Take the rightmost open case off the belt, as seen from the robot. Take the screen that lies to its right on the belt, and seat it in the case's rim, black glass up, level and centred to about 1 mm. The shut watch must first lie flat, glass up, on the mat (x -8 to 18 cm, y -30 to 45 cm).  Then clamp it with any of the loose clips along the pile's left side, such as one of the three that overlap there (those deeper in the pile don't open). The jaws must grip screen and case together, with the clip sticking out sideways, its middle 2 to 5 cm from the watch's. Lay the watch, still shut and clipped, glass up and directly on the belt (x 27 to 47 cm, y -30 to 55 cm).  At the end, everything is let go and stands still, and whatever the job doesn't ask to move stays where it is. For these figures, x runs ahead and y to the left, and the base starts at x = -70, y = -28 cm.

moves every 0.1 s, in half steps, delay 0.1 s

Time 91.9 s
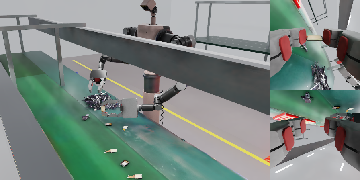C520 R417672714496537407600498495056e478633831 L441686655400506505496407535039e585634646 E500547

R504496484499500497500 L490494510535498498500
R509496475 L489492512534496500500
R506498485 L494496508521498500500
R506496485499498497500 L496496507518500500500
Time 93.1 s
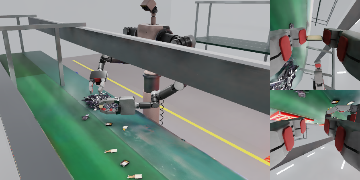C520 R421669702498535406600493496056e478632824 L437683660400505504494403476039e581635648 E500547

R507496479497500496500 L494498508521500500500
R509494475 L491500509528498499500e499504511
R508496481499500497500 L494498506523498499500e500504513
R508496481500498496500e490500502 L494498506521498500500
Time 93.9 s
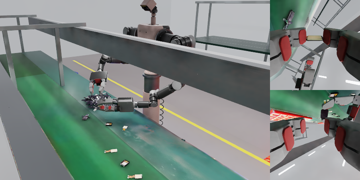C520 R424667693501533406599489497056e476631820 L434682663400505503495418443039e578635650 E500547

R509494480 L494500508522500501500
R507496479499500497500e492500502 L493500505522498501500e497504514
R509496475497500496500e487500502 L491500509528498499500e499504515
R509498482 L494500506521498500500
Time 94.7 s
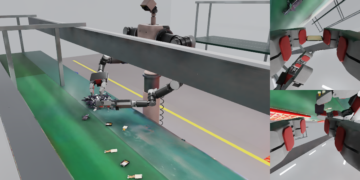C520 R427665684502531405599485497056e474630817 L431682667400504503495445417039e575635653 E500547

R504504480e480498503 L491502509528498499500
R506506485 L492500507521498500500e498504517
R501506485 L494498506513500500500e500504516
R501508485 L496500503512500499500
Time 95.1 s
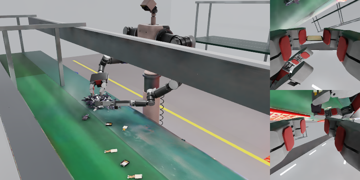C520 R427666680501531405599484496056e472629817 L429681668400503503496459409039e573635655 E500547

R501508485 L497500501511498501500
R501506489e483496502 L499500502506498501500
R503504490e481498506
R503506490
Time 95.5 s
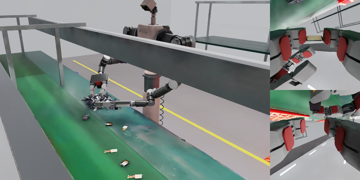C520 R428667677502530405599484497056e471628816 L429682668400503502497463407039e573635656 E500547

R501506489
R501506489
R502504492
R501502494
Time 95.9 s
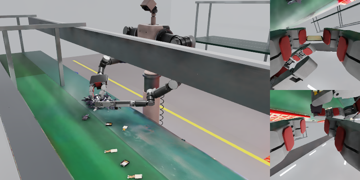C520 R427668676502531405599484496056e469627816 L429682668400503502497463407039e573635656 E500547

R501502494e485498503
R501502494e485498503
R502504496
R500504496
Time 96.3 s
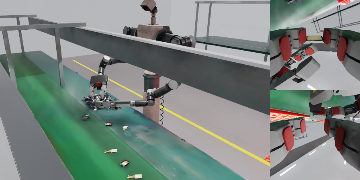C520 R428668674502530405599484497056e468627815 L429682668400503502497463407039e573635656 E500547

R501504494
R501502494
R500502496 Le507504508
R500502496 Le507504508
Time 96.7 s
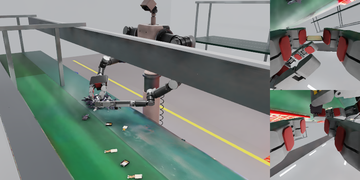C520 R428669673502531405599484497056e467626815 L429681669400503503496463407039e573635656 E500547

R503502495e486496501
R503502495e485496503
R502504496
R499504497
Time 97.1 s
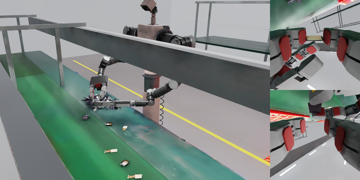C520 R428669672502530405599484497056e465626815 L429682669400503503496463407039e573636657 E500547

R500502496
R500502496
R500502496
hold
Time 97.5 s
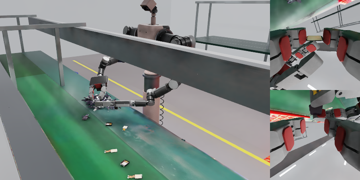C520 R428670672502531405599484497056e465625815 L429681669400503502497463407039e573636657 E500547

hold
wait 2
R504504497
R503506495
R504508493500498500500
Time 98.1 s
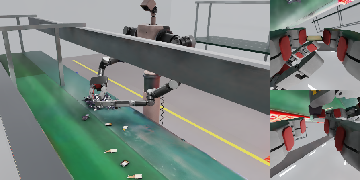C520 R428671671502531405599484497056e464625814 L429681669400503503497463407039e573636657 E500547

R504508493
R501508494499500502500
R503506495
R502506496
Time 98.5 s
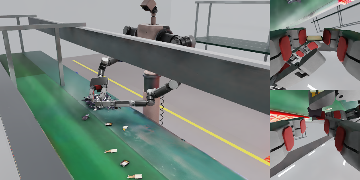C520 R429672670502530405599485498056e463624813 L429681669400503503497463407039e573636657 E500547

R500506496e487494500
R502506496e484494501
R504506497
R501506498502498501500
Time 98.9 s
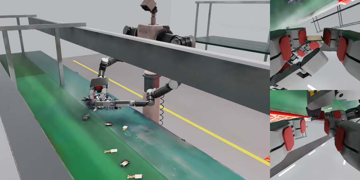C520 R429673668502530405599485498056e462623812 L429681669400503503497463407039e573636657 E500547

R501504498
R499504497
R501504498
R501502498
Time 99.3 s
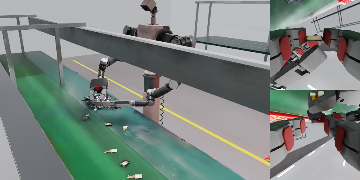C520 R429674668503531405599485498056e461622812 L429681669400503503497463407039e573636657 E500547

R500504500
R500506500
R499506497
R499504497
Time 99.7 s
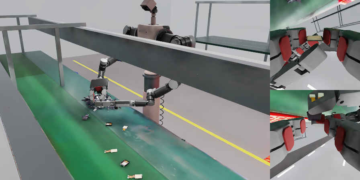C520 R429675668503531405599485498056e461621811 L429681669400503503497463407039e573636657 E500547

R501504498
R501504498
R501504498
R501504498
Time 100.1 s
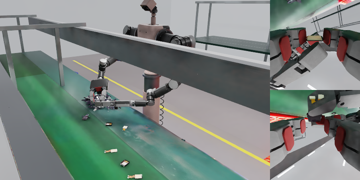C520 R429676668503531405599485498056e460621810 L429681669400503503497463407039e573636657 E500547

hold
Re491498504
Re491498504
hold
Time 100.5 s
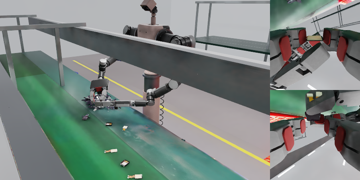C520 R430675667503530405599485498056e460620810 L429681669400503503497463407039e573636657 E500547

hold
hold
hold
hold
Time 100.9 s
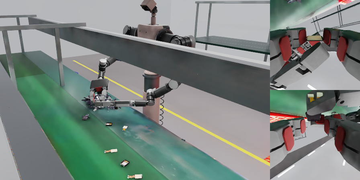C520 R430675667503530405599485498056e460620810 L429681669400503503497463407039e573636657 E500547

hold
R499502502
hold
R500502500
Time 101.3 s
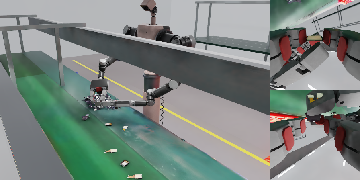C520 R430676667503530405599485498056e459620810 L429681669400503503497463407039e573636657 E500547

R499504502
hold
hold
hold
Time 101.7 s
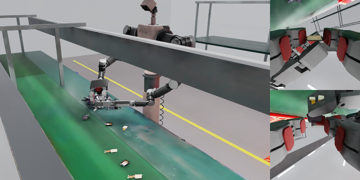C520 R429676667503531405599485498056e459620810 L429681669400503503497463407039e573636657 E500547

hold
R500500500499500502495
R500502500499500502495
R500502500500500500489
R500500500500500500489
R500500500500500500493
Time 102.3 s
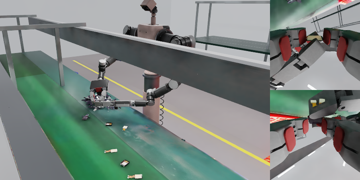C520 R429677668502531405599486498037e459620810 L429681669400503503497463407039e573636657 E500547

R500502500500500500494
R500500500500500500507
hold
hold
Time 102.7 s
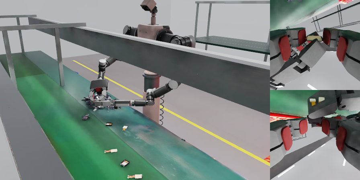C520 R429676668502531405599486498029e459620810 L428681669400503503497463407039e573636657 E500547

R500502500500500500505
hold
hold
hold
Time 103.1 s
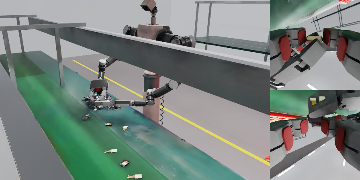C520 R429676668502531405599486498030e459620810 L428681669400503503496463407039e573636657 E500547

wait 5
L500500500500500500540
L500500500500500500540
L500502500500500500540
L498502499500500500529
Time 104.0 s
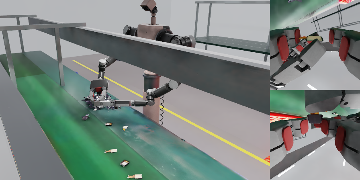C520 R429676668502531405599486498030e459620810 L429682669400503503496463407095e573636657 E500547

L500500500500500500509
hold
hold
hold
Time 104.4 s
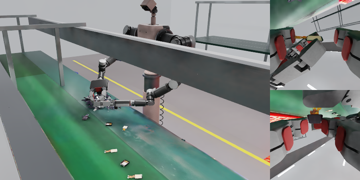C520 R429676668502531405599486498030e459620810 L428681669400503503496464407106e574636657 E500547

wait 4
L512500499
L523500499
L521502500
L521502500
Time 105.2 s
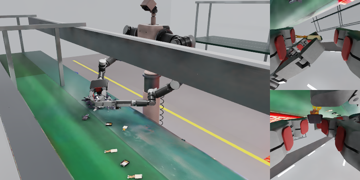C520 R429676668502531405599486498030e459620810 L432681669400503503497464407106e577636656 E500547

L526500498
L526502498
L527502501
L527502501
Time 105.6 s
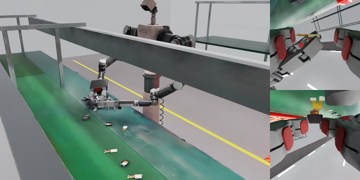C520 R429676668502531405599486498030e459620810 L437681669400503503497464407106e582636656 E500547

L521502500
L511500497492502498500
L506500494485502499500
R502500501 L506502489475500500500
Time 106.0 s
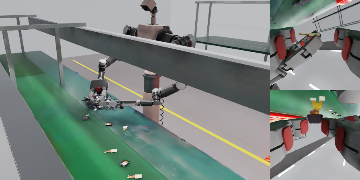C520 R429676668502531405599486498030e459620811 L440681668400504503496459409106e587636655 E500547

R501500503e489498508 L507502490465502497500
R507504513500496500500e486502518 L507500490470502498500
R510506523501494503500 L507500488475500500500
R508504523502494501500 L506502492478500499500
